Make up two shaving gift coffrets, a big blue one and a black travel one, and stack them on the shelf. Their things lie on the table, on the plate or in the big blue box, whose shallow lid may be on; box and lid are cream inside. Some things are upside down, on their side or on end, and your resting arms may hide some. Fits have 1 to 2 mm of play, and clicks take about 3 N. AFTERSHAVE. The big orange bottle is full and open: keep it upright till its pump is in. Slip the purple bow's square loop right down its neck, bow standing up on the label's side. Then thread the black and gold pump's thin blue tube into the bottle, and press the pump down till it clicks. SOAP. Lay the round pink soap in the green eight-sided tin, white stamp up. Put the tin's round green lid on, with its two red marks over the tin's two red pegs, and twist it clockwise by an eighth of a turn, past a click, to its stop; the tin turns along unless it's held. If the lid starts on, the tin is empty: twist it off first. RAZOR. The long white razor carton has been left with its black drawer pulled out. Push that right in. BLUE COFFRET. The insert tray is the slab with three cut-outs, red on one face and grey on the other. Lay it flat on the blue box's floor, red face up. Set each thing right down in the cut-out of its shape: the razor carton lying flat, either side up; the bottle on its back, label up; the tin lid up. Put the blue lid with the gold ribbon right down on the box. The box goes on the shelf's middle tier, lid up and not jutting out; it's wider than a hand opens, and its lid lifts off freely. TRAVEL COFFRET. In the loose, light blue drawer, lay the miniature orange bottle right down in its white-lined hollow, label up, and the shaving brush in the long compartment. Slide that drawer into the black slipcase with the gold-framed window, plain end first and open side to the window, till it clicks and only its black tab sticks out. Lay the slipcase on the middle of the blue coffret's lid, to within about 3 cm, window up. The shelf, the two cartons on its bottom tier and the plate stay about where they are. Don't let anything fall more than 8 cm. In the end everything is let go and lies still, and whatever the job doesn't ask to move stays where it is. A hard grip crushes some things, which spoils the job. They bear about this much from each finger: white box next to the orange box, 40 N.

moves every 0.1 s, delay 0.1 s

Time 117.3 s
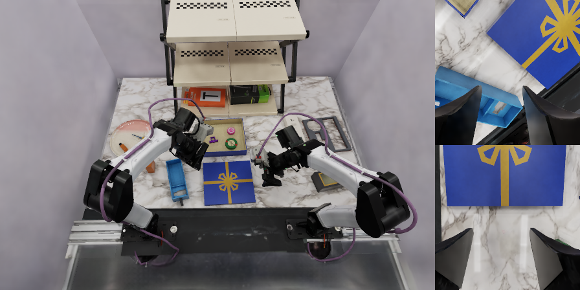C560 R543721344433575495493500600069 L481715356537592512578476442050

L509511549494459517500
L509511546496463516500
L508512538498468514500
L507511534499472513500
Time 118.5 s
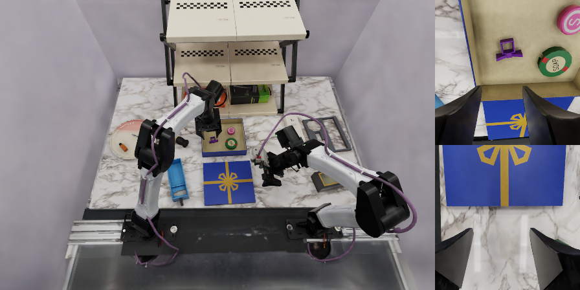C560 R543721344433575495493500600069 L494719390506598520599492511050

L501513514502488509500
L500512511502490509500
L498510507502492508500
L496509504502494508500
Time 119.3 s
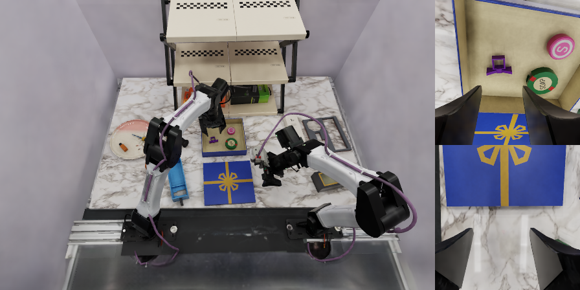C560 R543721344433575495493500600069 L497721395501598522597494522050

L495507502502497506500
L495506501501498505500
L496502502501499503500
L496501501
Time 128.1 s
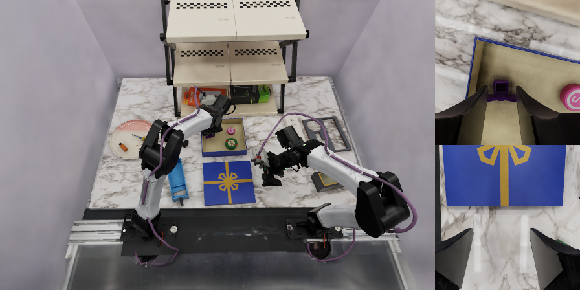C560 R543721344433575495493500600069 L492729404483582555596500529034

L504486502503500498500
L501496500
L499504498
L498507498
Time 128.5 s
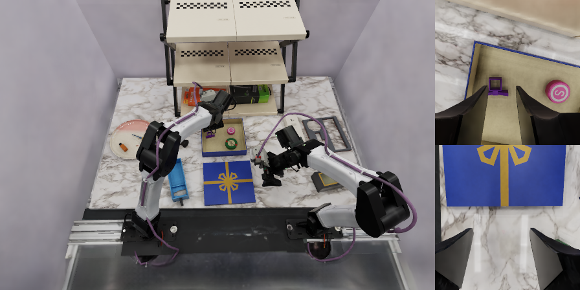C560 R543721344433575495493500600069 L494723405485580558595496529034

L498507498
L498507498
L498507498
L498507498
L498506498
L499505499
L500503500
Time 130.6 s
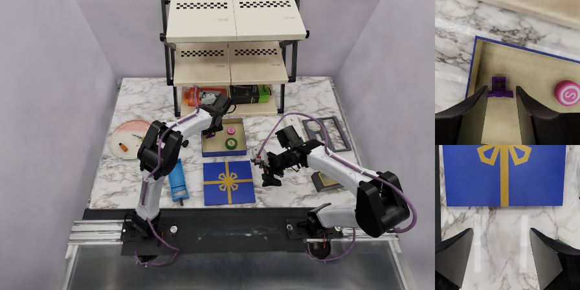C560 R543721344433575495493500600069 L493728403484581556596499529034

L498508499
L498508499
L498507499
L498508499
L498507499
L499505499
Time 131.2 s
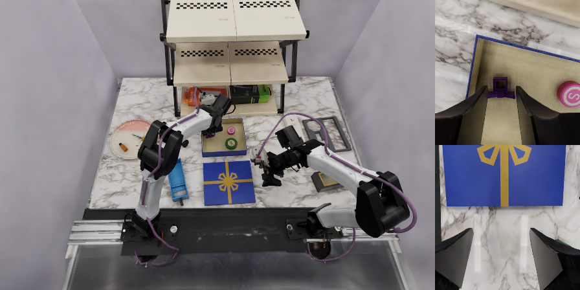C560 R543721344433575495493500600069 L492729403484582555595499530034

hold
hold
hold
hold
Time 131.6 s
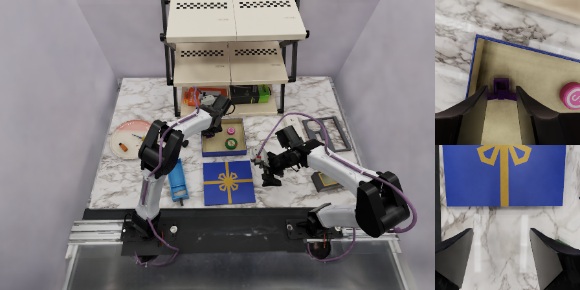C560 R543721344433575495493500600069 L492730403484583554595499530034

L500501502501501500500
L499503504
L499503504
L499506504
L498508503
L498510502
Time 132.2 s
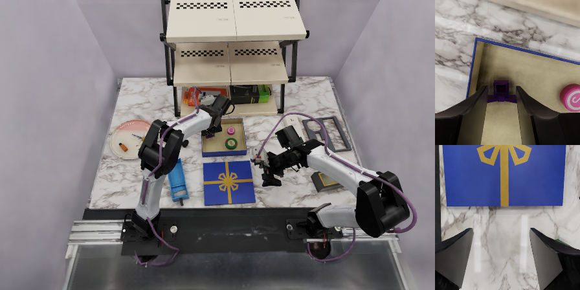C560 R543721344433575495493500600069 L492731404484582555596499529034

L498507501
L499504502
L500501502
L501500502
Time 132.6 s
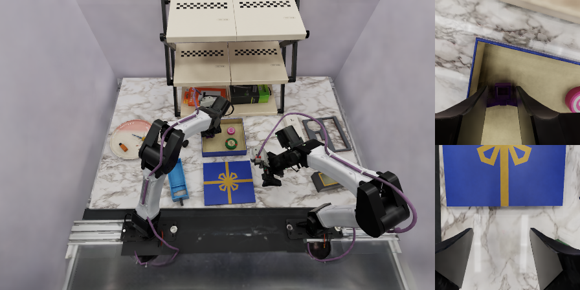C560 R543721344433575495493500600069 L491733404484583554596499529034

hold
hold
L500501502
L500502502
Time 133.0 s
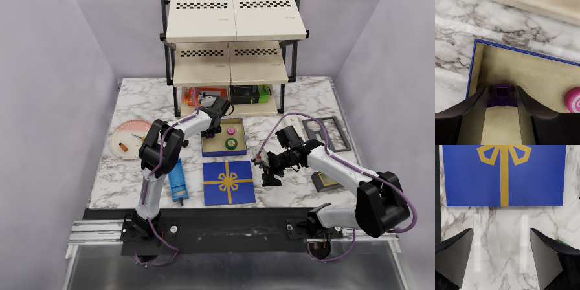C560 R543721344433575495493500600069 L492733404484582555596499529034

L500502501
L499502500
hold
hold
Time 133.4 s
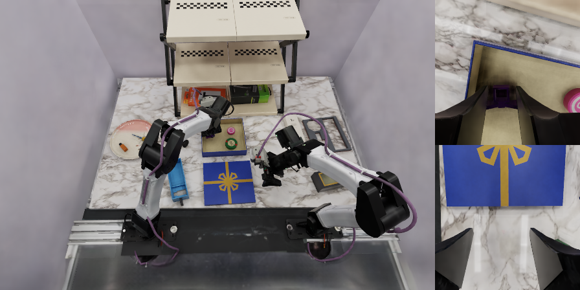C560 R543721344433575495493500600069 L492733404484582555596499529034

hold
hold
L500500500500500501474
L500500500500500501474
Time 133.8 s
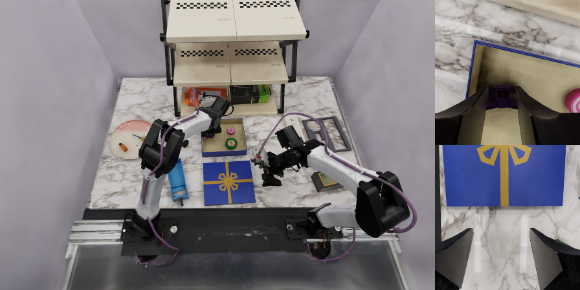C560 R543721344433575495493500600069 L491733404484582555596499529030

L500500500500500500482
L500500500500500500489
L500500500500500500489
L500500500500500500489
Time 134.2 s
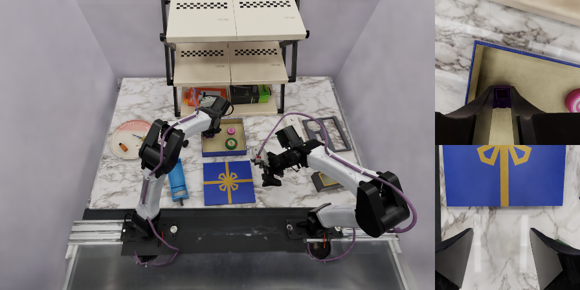C560 R543721344433575495493500600069 L491733404484582555596499529019

L499497498499501501490
L498495496498501502490
L499486496498504502490
L500477496498507502490
L500468495498510501490
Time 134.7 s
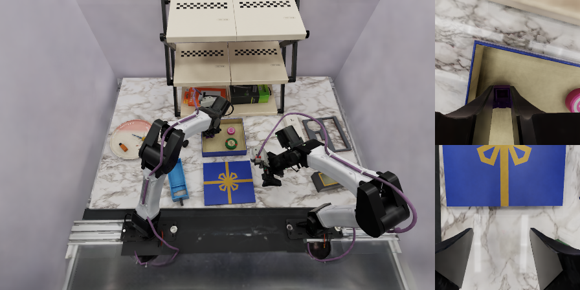C560 R543721344433575495493500600069 L491733404484582554596500527019

L500459496499511500490
L500450497501513498490
L500441498503514497490
L498434497504518496490
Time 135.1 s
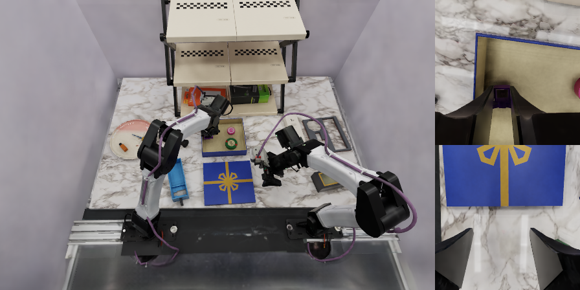C560 R543721344433575495493500600069 L490731401487585551598505518019

L497432494503522496490
L491428486502529497490
L486426478501535497490
L475424467501543496490
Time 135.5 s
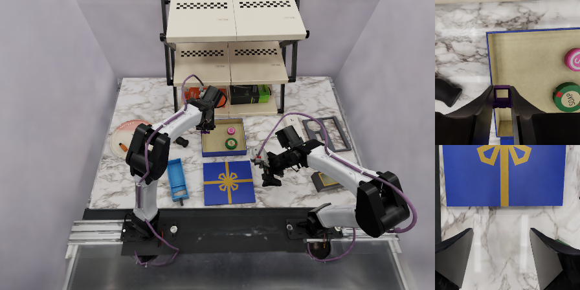C560 R543721344433575495493500600069 L488716400499585552600503498019

L466425456502548496490
L452436443502553497490
L445447433502558497490
L442466431502558498490
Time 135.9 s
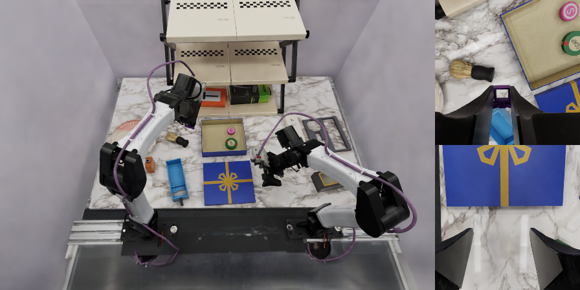C560 R543721344433575495493500600069 L474696390521583551592501460019

L444480432503557498490
L451498437503555499490
L457507442504553498490
L464518451505552499490
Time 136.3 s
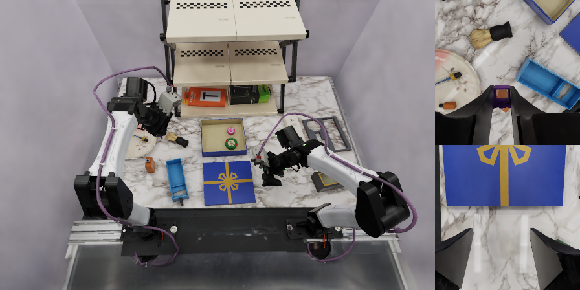C560 R543721344433575495493500600069 L450690374539584538567503425019

L468524459506551499490
L478536468504546497490
L484548476501542496490
L496547481498530494490
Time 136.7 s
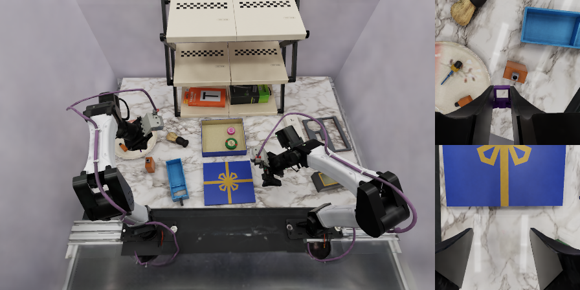C560 R543721344433575495493500600069 L435700364548585522532506405019

L505538486497520493490
L510520491499511493490
L510509495501506494490
L510503495500503494490
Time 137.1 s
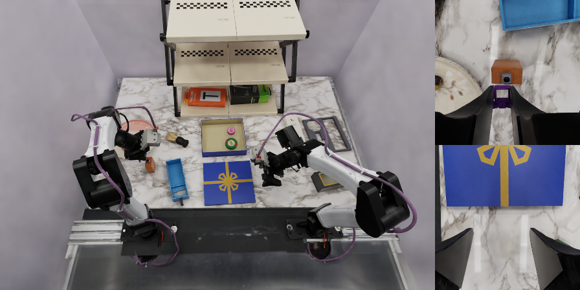C560 R543721344433575495493500600069 L433713361553585508512502401019

L510500494499501494490
L510498495499500494490
L510498495498500494490
L510497494498500494490
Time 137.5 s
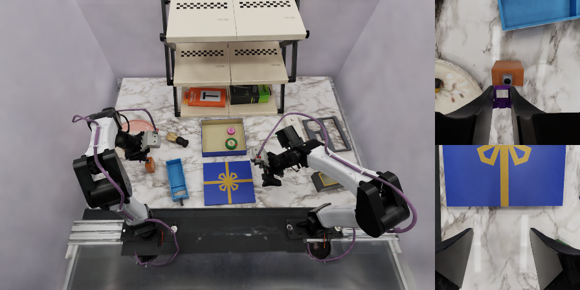C560 R543721344433575495493500600069 L433714361553585508510503401019

L510497494498500494490
L510497494498499494490
L510497494498499494490
L508497494498499495490
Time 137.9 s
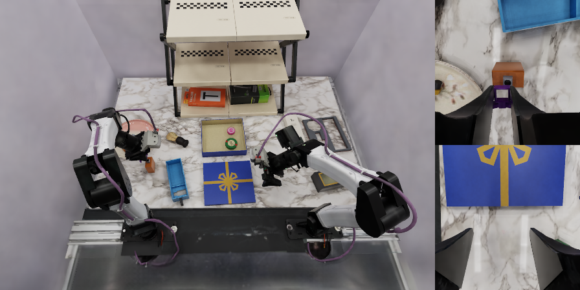C560 R543721344433575495493500600069 L434714361554584508510503401019

L506497495498499497490
L503498496
L501499498
hold
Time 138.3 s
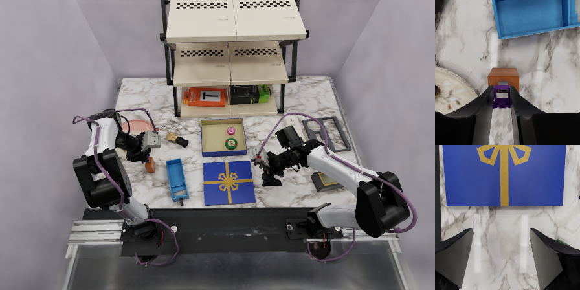C560 R543721344433575495493500600069 L436714360557582507510501401019

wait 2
L500501501501500498490
L501503501501501496490
L501503501501501496490
L501503501501501497490
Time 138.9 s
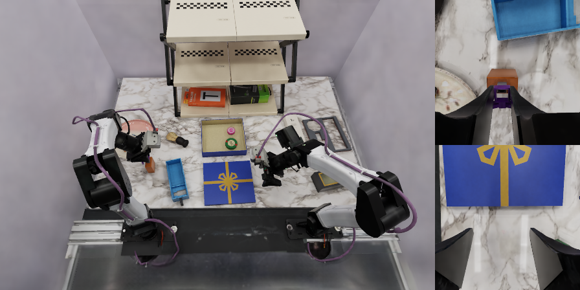C560 R543721344433575495493500600069 L436714359559581507511501401019

L501503501
L501503501
L500503501
L500503501
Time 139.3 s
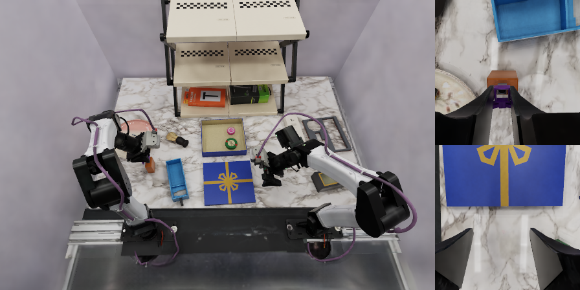C560 R543721344433575495493500600069 L436714359560580508511501401019

L500503501
L500502501
L500501500
L499500500
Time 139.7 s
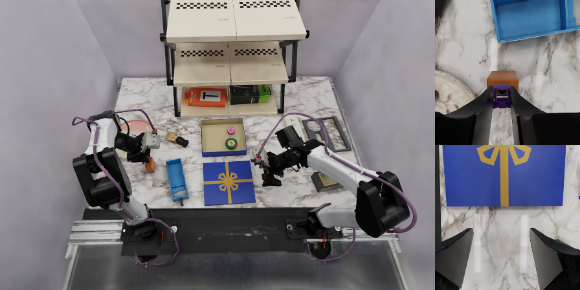C560 R543721344433575495493500600069 L436714359561579507510501401019

L499500500
hold
hold
hold
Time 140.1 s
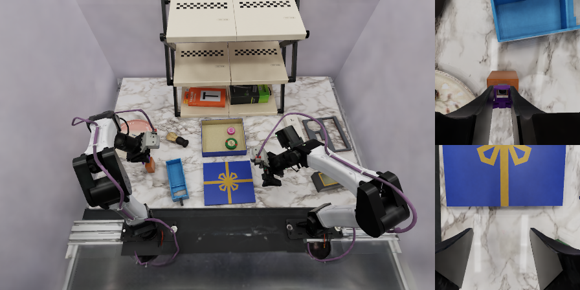C560 R543721344433575495493500600069 L436714359561579507510501401019

L501501501
L501502501
L501504502
L500505502
L500507504501501501490
L499508505
L500509504
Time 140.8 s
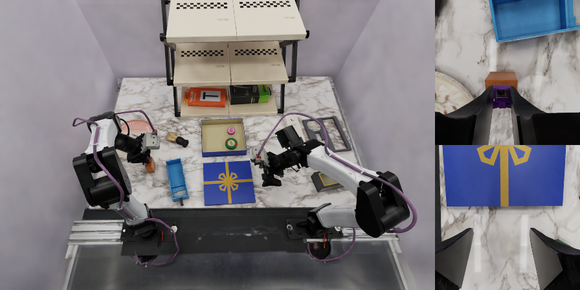C560 R543721344433575495493500600069 L436716359561579506510500401019

L500510502
L500509501501501500490
L500506501
L500503502
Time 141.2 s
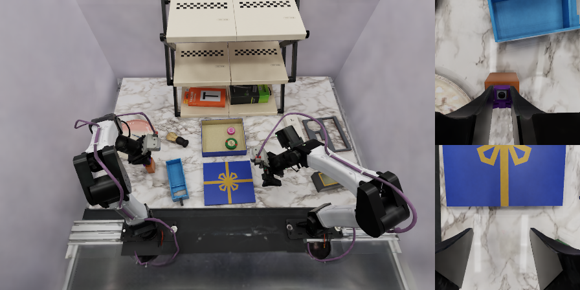C560 R543721344433575495493500600069 L436718359561579506510500400019

L500502503
L500501502
L500501503
L500501502
L500501502
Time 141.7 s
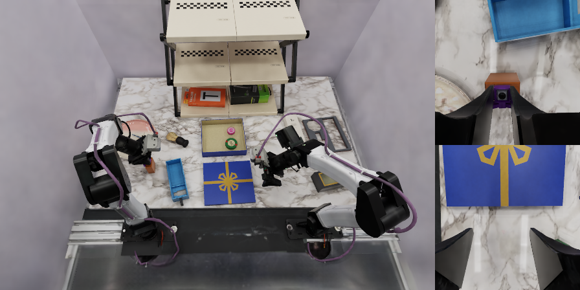C560 R543721344433575495493500600069 L436719359561579506509500400019

hold
hold
hold
L500500501500500501514
L500500501500500501509
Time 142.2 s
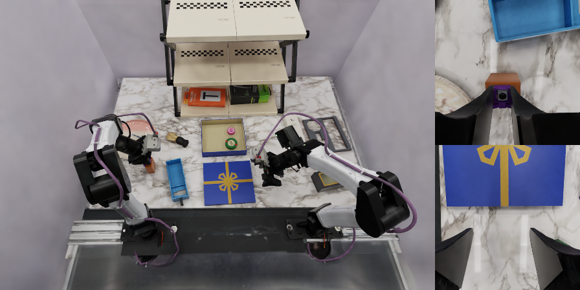C560 R543721344433575495493500600069 L436719359561579506509500400019

L500498499499500500507
L501496495
L502491493497499499500
L503485491496500498500
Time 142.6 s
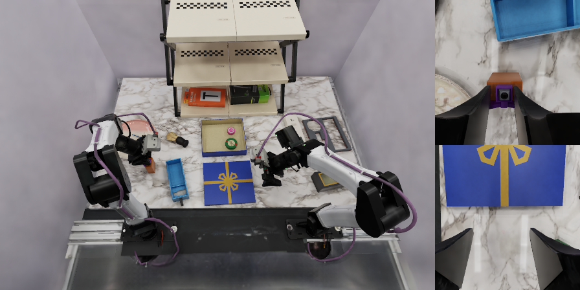C560 R543721344433575495493500600069 L436719360561579507509501400027

L499477490495500502500
L494470493495500505500
L485465507500505519500
L475464517503509532500
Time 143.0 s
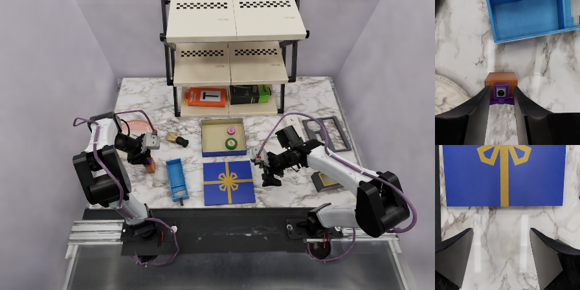C560 R543721344433575495493500600069 L436715359561579505509499400027

L473468532506514542500
L471472543508516547500
L468484553509515549500
L465496563510515550500
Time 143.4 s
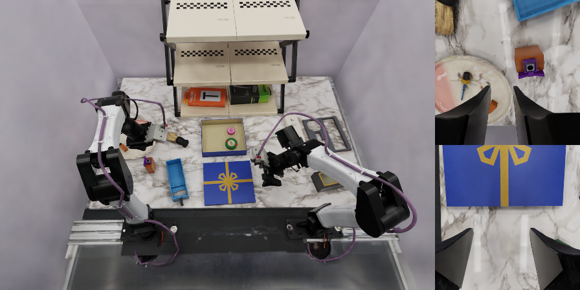C560 R543721344433575495493500600069 L433706370533594504490508401027

L468514563511514549500
L473521563513514547500
L480526545511512537500
L486531527506509528500
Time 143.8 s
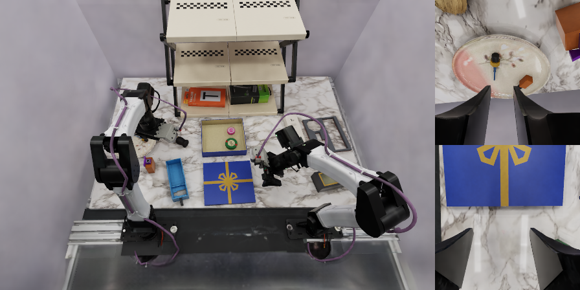C560 R543721344433575495493500600069 L430713386496600507469506405027

L485526512503505519500
L484517507502502513500
L486505506503500510500
L488499506503500508500
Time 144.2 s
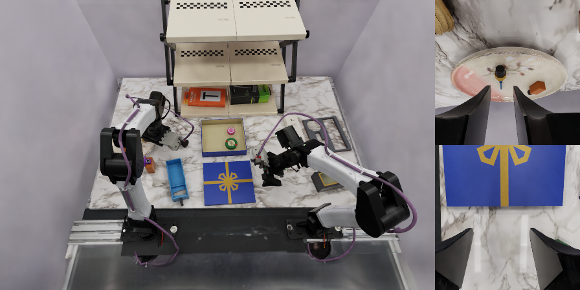C560 R543721344433575495493500600069 L429723388484598507463500407027

L490496505502500507500
L490497503502500507500
L490497502501500507500
L490496502501500507500
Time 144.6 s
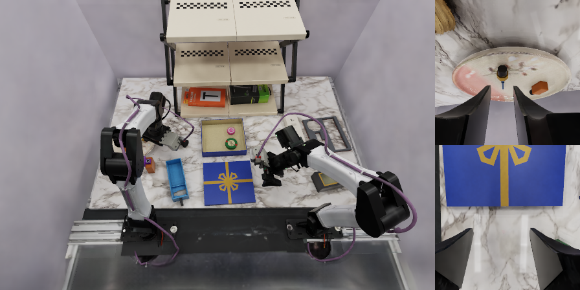C560 R543721344433575495493500600069 L428724389483598508462501407027

L490495502501499507500
L490495502501499506500
L492496502501499506500
L494496502501500504500
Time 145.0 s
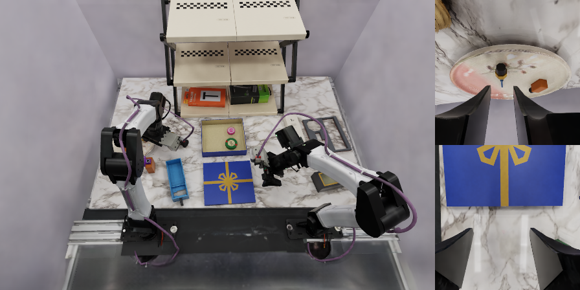C560 R543721344433575495493500600069 L427724389480598508462500407027

L497497502
L498498501
hold
hold
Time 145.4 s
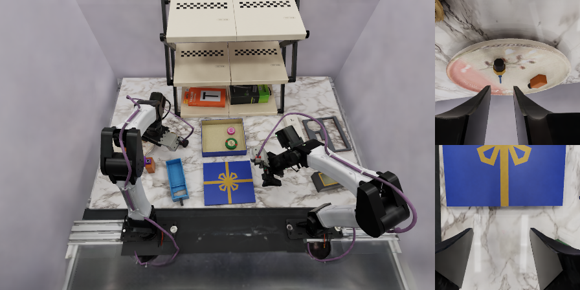C560 R543721344433575495493500600069 L426723389477597509463499407027

hold
hold
L501503506503501499516
L500506512505502499516
L499516511504501499512
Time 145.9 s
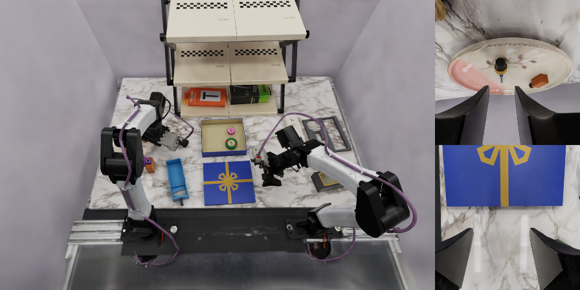C560 R543721344433575495493500600069 L426723390477597510462501408037

L498527507
L498531501498501500500
L497530498
L497519498498500499500
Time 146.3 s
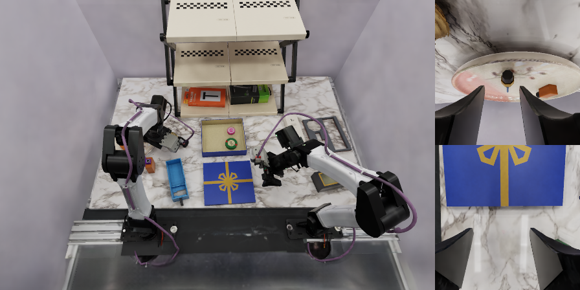C560 R543721344433575495493500600069 L426730392477597512460502408043

L497512498
L497507498
L498506497
L499506496
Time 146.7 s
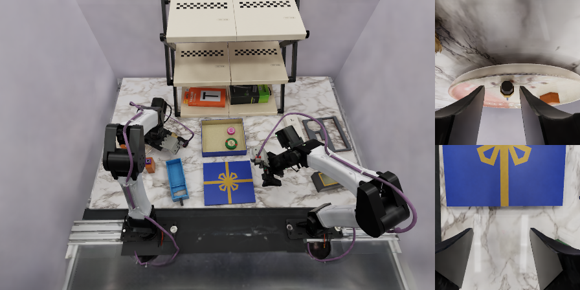C560 R543721344433575495493500600069 L425732392477597512460502408043

L499505497
L499505496
L499505496
L499504496
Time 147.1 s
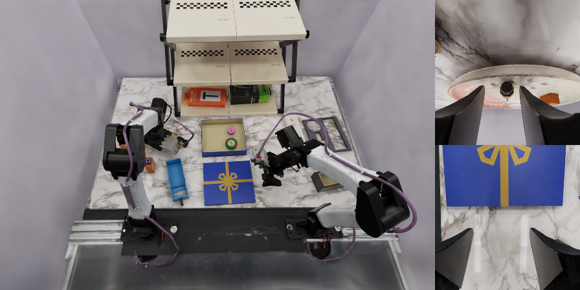C560 R543721344433575495493500600069 L425733392477597512460502408043

L499503498
hold
hold
hold
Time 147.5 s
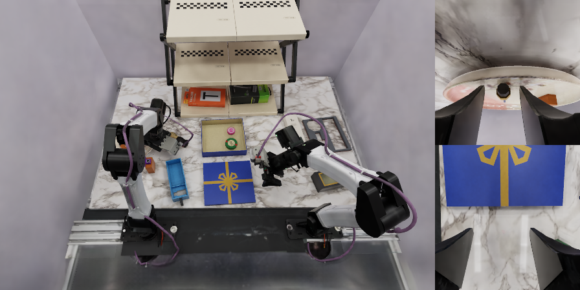C560 R543721344433575495493500600069 L424733391477597511461501408043

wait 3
R487492507501505506500 L501500500499500500460
R474483514501510512500 L501500500499500500460
R451470518504513521500 L500500500499500500471
R432459518506513528500 L500499500500500500488
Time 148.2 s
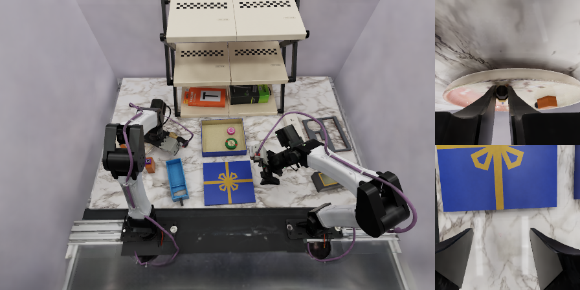C560 R541720346431572499499500600069 L425734391477597511460501408013

R420454512508512533500 L500499500500500500488
R417450509508512536500 L500499500500500500488
R419451510507513537500 L500498498
R421450513507514537500 L500498496498500500490
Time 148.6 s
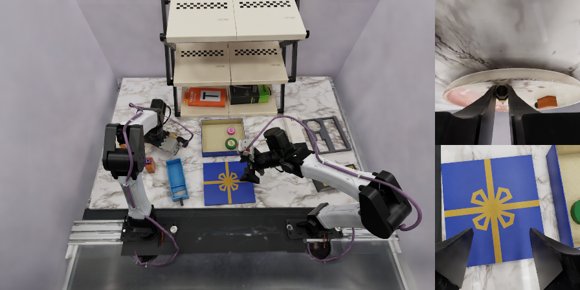C560 R519712346415553507506496600069 L425734391477597511460501408013

R422456513506515536500 L504489489497497495490
R424463511505515536500 L509481483496494490490
R433472507503513531500 L514457480500486479490
R443477506503511527500 L518434480505479470490
